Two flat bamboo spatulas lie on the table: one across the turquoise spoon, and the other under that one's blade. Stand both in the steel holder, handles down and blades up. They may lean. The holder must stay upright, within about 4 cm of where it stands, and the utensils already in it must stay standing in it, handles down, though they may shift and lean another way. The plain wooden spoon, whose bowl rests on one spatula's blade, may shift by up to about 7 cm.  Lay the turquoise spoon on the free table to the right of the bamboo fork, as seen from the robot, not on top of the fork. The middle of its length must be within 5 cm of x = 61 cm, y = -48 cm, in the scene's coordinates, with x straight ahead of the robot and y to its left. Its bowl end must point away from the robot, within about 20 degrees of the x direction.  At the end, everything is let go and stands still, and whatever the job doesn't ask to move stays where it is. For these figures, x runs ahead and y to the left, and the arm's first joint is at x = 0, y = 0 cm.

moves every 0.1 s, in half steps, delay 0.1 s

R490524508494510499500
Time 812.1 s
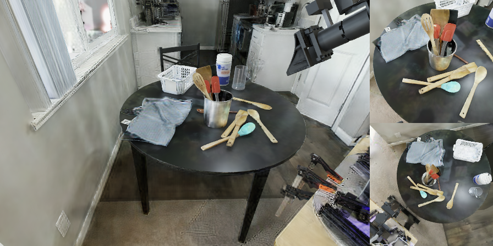C534 R585553403449562560577502564075

R477548515489522498500
R460590531479542496493
R447628538470556494493
R441658548464572494493
R442666552464582494500
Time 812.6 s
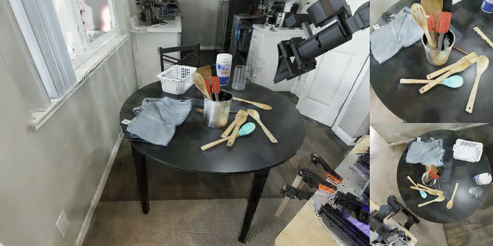C534 R578566407460569560586506550065

R439656556466588495491
R433642560473590500500
R435632557473588500492
R442636545471586498500
R452640535470580494493
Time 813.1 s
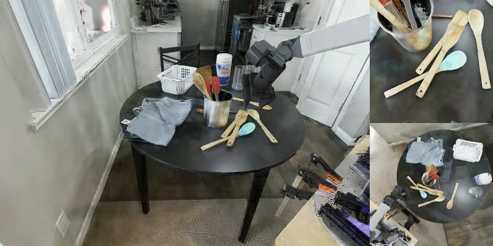C534 R562598418492584554600508503053

R462644525469574490500
R476642513471560490500
R487640505475550489500
R503628495479536490500
R507620492484526491500
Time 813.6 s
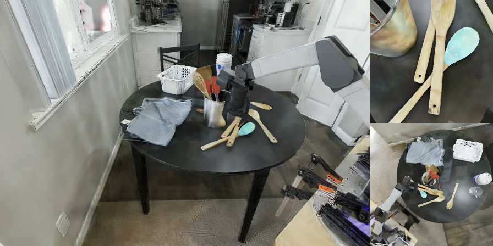C534 R551624426511591540594505465049

R510602488488516492500
R508588488493510495500
R506572490495506497500
R503562495
R507556492
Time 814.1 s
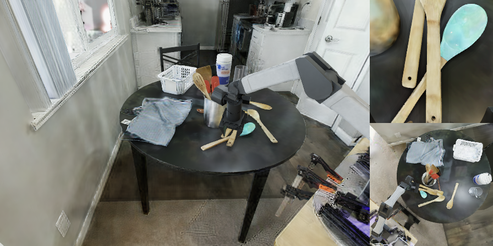C534 R551638426516592536591501458049

R510556490495502497500
R512550487495502497500
R513546485493502495500
R515542482493502495500
R517540482492502493500
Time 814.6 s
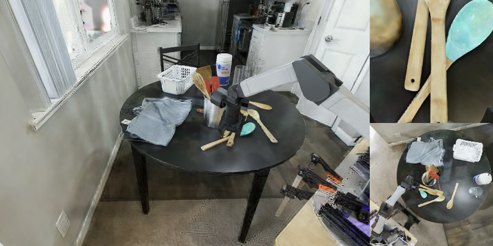C534 R550642427514592537590503458049

R517536482492502493500
R517536482492502493500
R517536482492502493500
R515532484493502495500
R512520487495500497500
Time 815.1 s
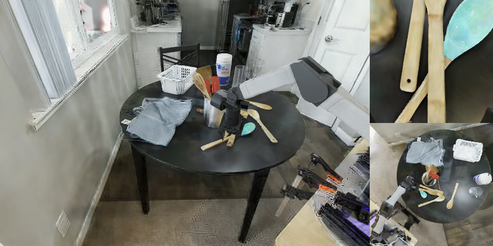C534 R551645426516592535590501457049

R507508492
hold
R495494503
R495494505
R497494503
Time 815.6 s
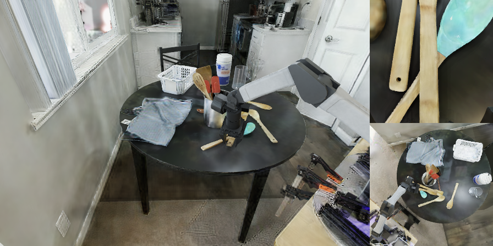C534 R552647424517593534590499457049

R498494502
R498494502
R498494502
R500494500
R498494500
R498494502
R498494502
R498494500
R498494502
R500494502
R498494500
R500494500
R498496500
R498496502500500500460
R500496502500500500460
R498496500500500500464
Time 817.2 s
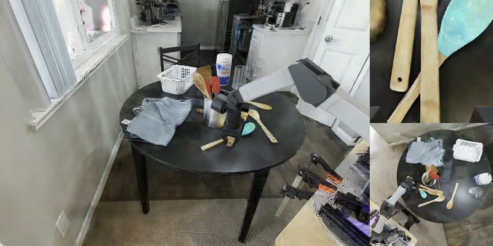C534 R552647424517593534590499457029

R498496502500500500479
R498496502500500500479
R498496502500500500479
R498482502504498499490
R498468502506496499490
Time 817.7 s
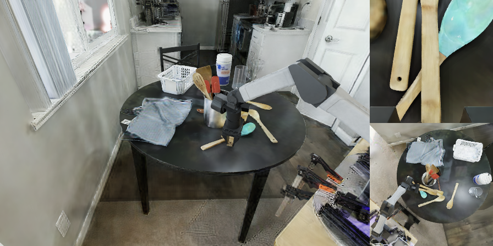C534 R552647424517593533590499457022

R500440502511494495490
R504414501517494494490
R515408486520504489490
R523418466520514487490
R539462434512532489490
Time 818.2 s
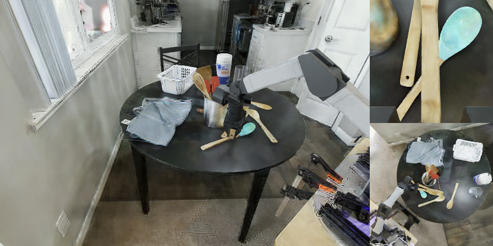C534 R552633423518590540590502457022

R554504410506548490490
R561550405499554494490
R559576413497554497490
R539584442498542502490
R516580468502532508490
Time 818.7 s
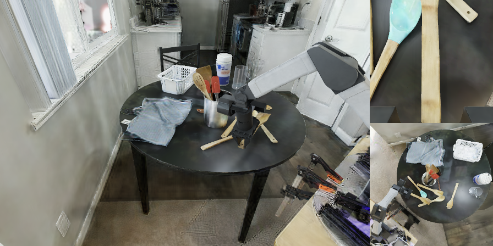C534 R562637406532589532578495438022

R494570491503520514490
R491572498501512512490
R501570494497508507490
R508562488496506501490
R512550487
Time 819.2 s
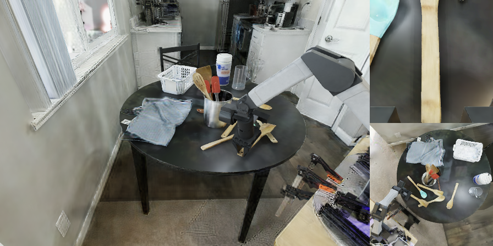C534 R560645405528591530572501430022

R514538489
R514536489497502497537
R516536488497502495537
R517536486497502495535
R517532486497502495514
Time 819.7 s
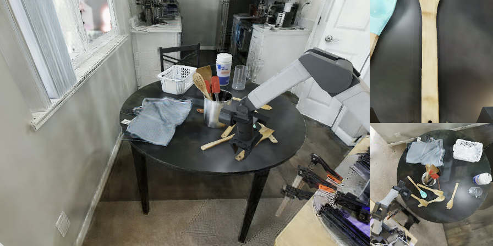C534 R560647405527591530571502430053

R514522489
R505508497
R503508497
R503508497
R509492502
R511476506498500500500
R530460524495500503500
R546442543489500506500
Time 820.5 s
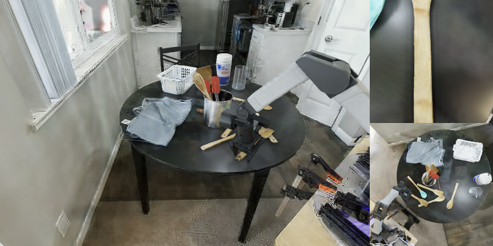C534 R562649404529591529571500429059

R572436576486500513500
R577434600484498520500
R579448608485494526500
R576466606484488528500
R555484594486486528500
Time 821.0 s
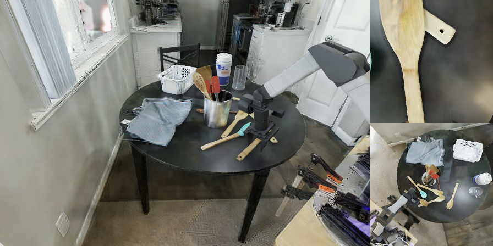C534 R581645418525596515565495424059

R535498586489484525500
R516520556492484518500
R507536521490484512500
R496534499493484508500
R490522502497488507500
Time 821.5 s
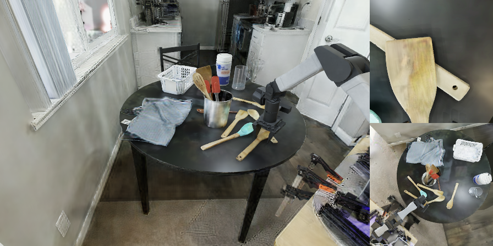C534 R591648432514599509566498425058

R488508513503492505500
R488512513503494503500
R488512511503494503500
R488510513503496503500
R488510513503496505500
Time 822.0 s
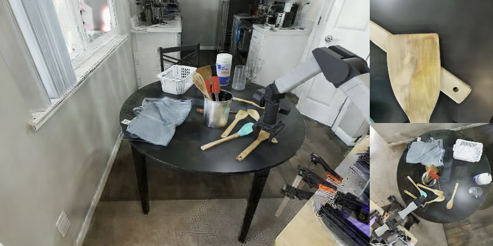C534 R591649431513599508569497427058

R488510513503498505500
R488512513503498505500
R488512511503496503500
R490510510
R490510510
R490510510
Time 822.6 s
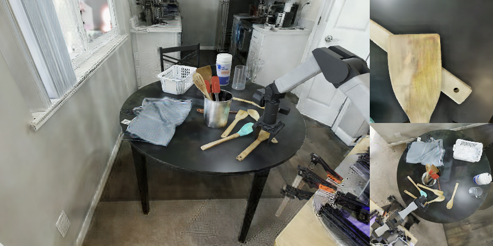C534 R591649431513599508569496428058

R490510510
R490510512505498503460
R488510511505498503460
R495510503500498502460
R507510492497500497477
R506508490497500497479
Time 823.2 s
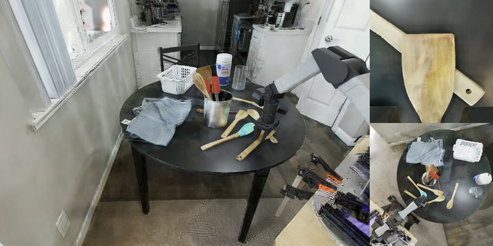C534 R588649434509599511570502428022

R506508490497500497479
R506508490497500497479
R507496492
R507486492
R505460493
R505436493499498496490
R499396496507492496490
R490358502518486496490
R473316518541474499490
R461294535558464502490
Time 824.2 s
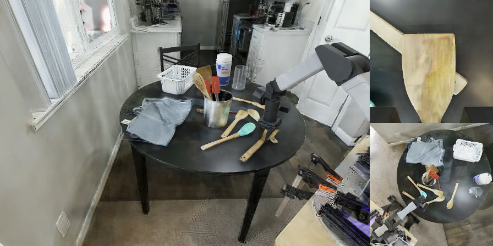C534 R590643430513599509572497430021

R454288541572454501490
R453296545580448499490
R453304547585446498490
R451306549587446497490
R448304561589446497490
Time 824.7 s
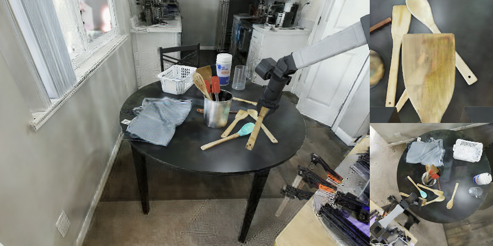C534 R581612432504588547589518459021

R443300568592444498490
R436300573594444498490
R434300574594444500490
R428298575594444500490
R426296571594444500490
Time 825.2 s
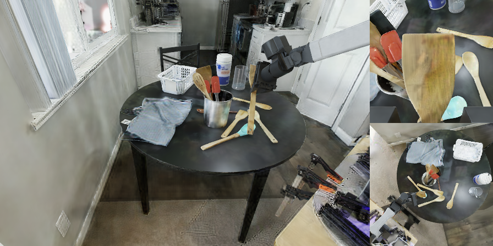C534 R570587442483558580597524504021

R422292566593442502490
R419288561593440502490
R418304563585446504490
R413322568577452506490
R421366579561464505490
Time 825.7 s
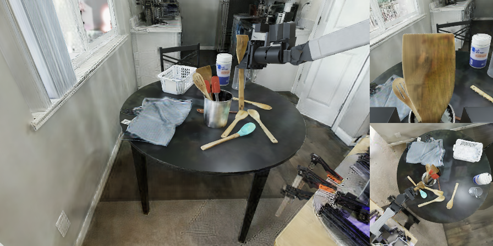C534 R555564454454520587589511544021

R429406579546474502490
R440436572531484503490
R448450562521490504490
R463450545517492504490
R475446534513496505490
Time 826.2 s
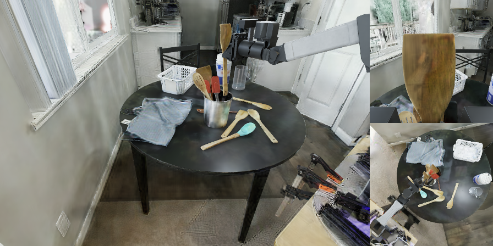C534 R541560470443505582583502556021

R489444517511496504490
R500444508509498504490
R504448501509498504490
R506450501509498504490
R506450501509498504490
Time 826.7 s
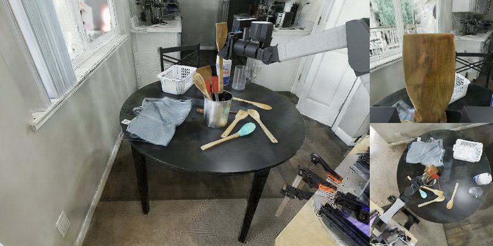C534 R538559474443503582582502557021

R506450501509498504490
R506450501507498505490
R504452499507500505490
R503460497505500503490
R503470495
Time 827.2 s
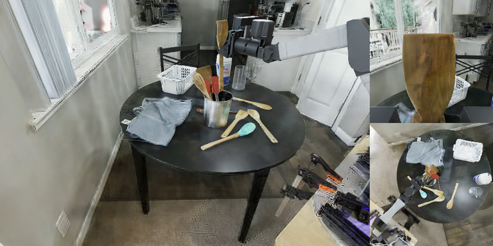C534 R538557474442501581581501558021

R503476493
R501476494
R501478496
R499486496
R500496498
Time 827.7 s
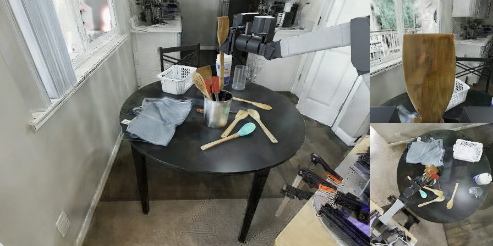C534 R539553474442500581581501558021

R498506498
R498508500
R498508500
R500508502
R500508502
R500508502
R498508500
R498506500
R500506502
R500506502
R498526502
R496546501497500497490
R495584503495500495490
R493622504490500494490
R492656508488500490490
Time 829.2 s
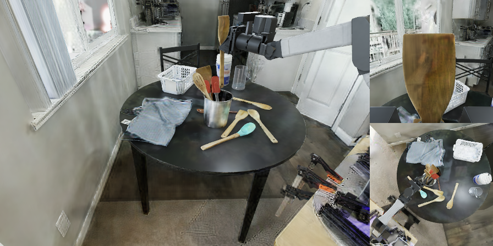C534 R539554474442499581581501558021

R490678508485500489490
R490674508483500489490
R492656508485500489490
R490630510486500491490
R488610511488500492490
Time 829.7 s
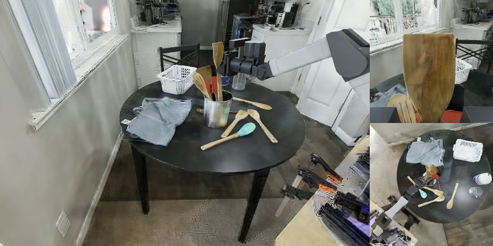C534 R538581475442512581582501558021

R486594513489500494490
R488586513489500494490
R490578510489500494490
R493576508488500492490
R495574503488500492490
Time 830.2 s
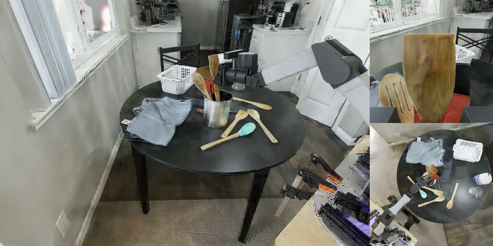C534 R536593478443517580582500558021

R497572503488500492490
R498566500490500494490
R500560498491500496490
R502552498493500495490
R500546498493500497490
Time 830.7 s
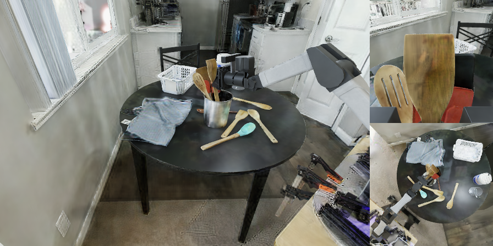C534 R535598479443521580582500558021

R500544498493500497490
R502542498493500497490
R502542498493500497490
R502540498493500497490
R500528498
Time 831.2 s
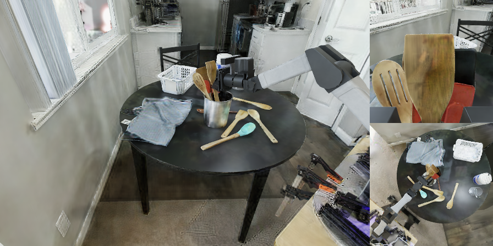C534 R535601478444522579582500558021

R500510498
hold
hold
R500502498498500500524
R500502498498500500524
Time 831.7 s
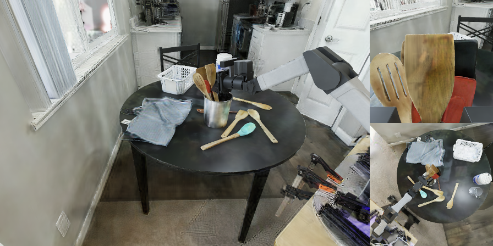C534 R535604478444523579582500558021

R500502498498500500523
hold
hold
hold
hold
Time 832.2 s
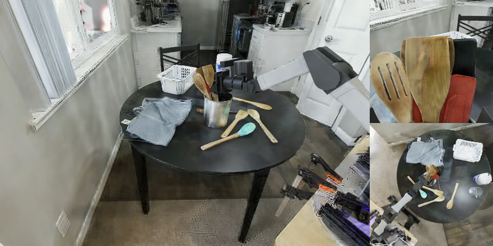C534 R535604478444524579582502557044

hold
R505486495
R508472490
R518452471500502500500
R528428457
R531406438493510506500
R525386429488518513500
R520404414474534520500
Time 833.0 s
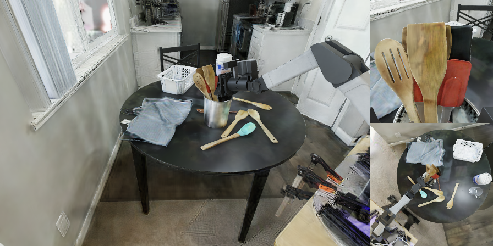C534 R541601469447532578583504555044

R518438402460544521500
R517484392444556523500
R526520386431562521500
R533540388424568519505
R535546390422572517505
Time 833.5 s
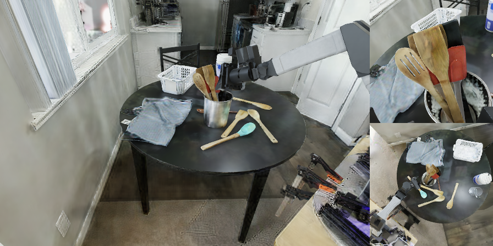C534 R539594452460546579591526531045

R526542404422574519500
R513534417427574522500
R499548431427574522500
R496582433422572519500
R492610428416570516500
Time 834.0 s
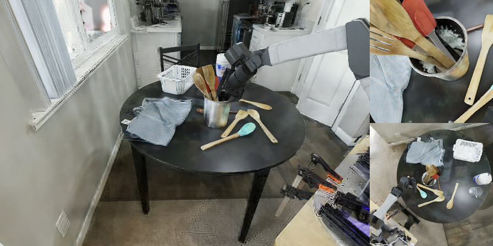C534 R538599438480574564588542478050

R489614421414568517500
R484606426418566518500
R480596435422562519500
R477594452434556518500
R478598464442548517500
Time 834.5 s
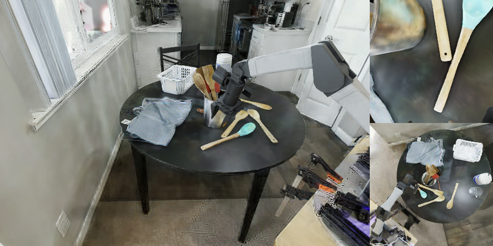C534 R534621427490595528566528430050

R486600483458536513500
R489598496470528511500
R491580506483518508500
R485562514494512510500
R481542516500506510500
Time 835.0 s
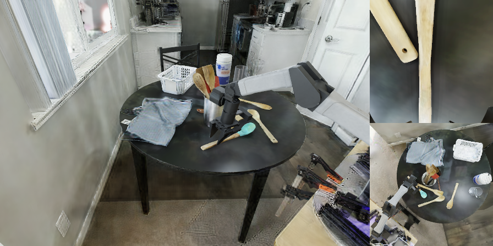C534 R533642422491599506551510414050

R480530521504504509500
R480522523504502509500
R484518522504502509500
R489512517504502507500
R493510514503502505500
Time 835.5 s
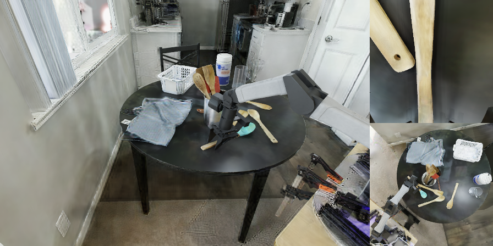C534 R531649423489599506549510414050

R493506514503502505500
R492506512503502505500
R494506511
R494506511
R494506511
R496506511
R499506506
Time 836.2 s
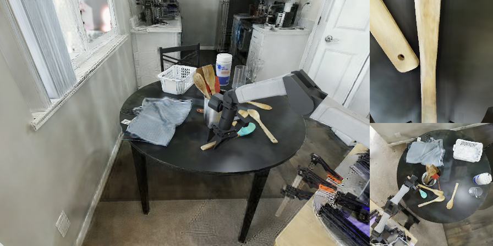C534 R530649424487599507549513414050

R501508504
R502506502
R502506498
R502506500
R502506500
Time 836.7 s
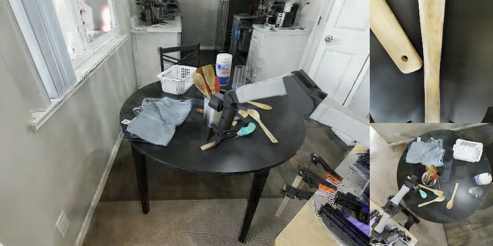C534 R530649425485599507548513413050

R502506500500500498495
R502506498500500498495
R502506500500500498495
R498504502502500500495
R500504500502500498495
R497504505504500499495
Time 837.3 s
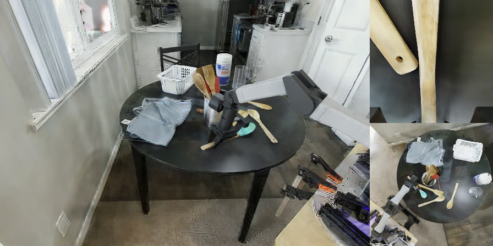C534 R531649424486599505548511413037

R497502505504500499495
R499504504504500499495
R499496504504498501495
R503492497502496500495
R506484490505492495495
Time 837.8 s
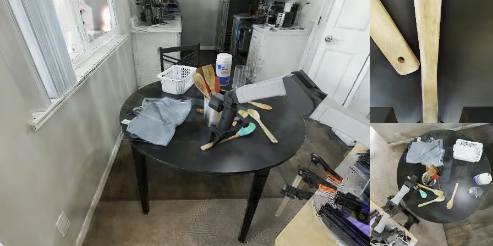C534 R530649425486599506548512413024

R512478481506488490495
R526476470513480475495
R531472465521476463495
R545472453527470447495
R555472443531466436495
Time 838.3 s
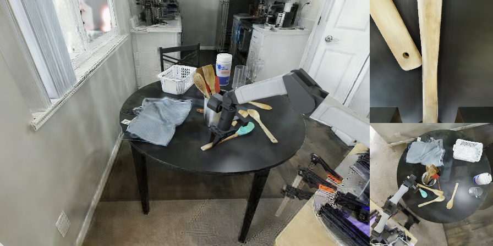C534 R531649424492599514554517417020

R565472441536466429509
R570472444537468426500
R575474451542470427500
R577472459543472427500
R580472462543476427500
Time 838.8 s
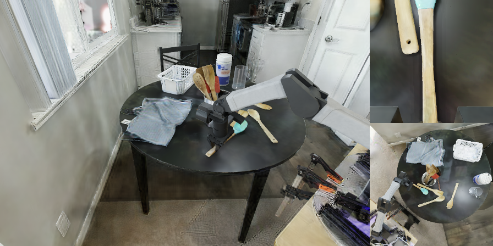C534 R534649416519588543572517433019

R577472469546478429500
R569472481547482434500
R559474491551486442500
R549474498541490454500
R541474499531494463500
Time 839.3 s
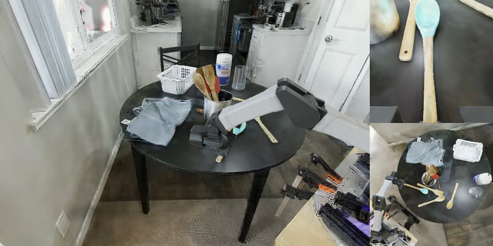C534 R542648410539560570585506447019

R530476498517498474500
R522476499507500484500
R520476498500500490500
R516476497496500493500
R514478497496500493500
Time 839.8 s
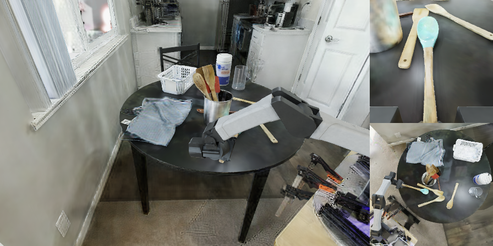C534 R545648410543546578587503450019

R507478494495502497500
R505478495495502497500
R503478497
R498480498
R492482502
